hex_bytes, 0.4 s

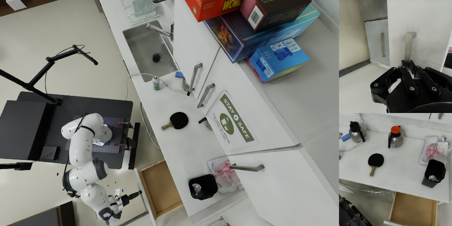R -246 1414 -243, 77 55 33, 51 -83 22, 17. Camera 1296, 0 95 31, 100 0 0

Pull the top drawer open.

8008017FC800800800FEB
